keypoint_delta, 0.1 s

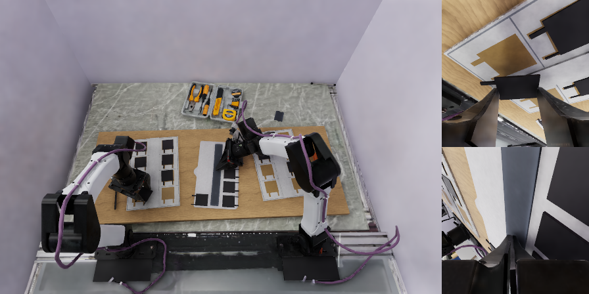R 10 932 456, -74 67 2, 67 74 -1, 0. L -259 909 339, 1 100 -3, 40 2 92, 44. Camera 964, 2 86 50, 100 -2 0

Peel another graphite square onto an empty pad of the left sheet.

R502504500505507502506506502 L489496494483498503517501515
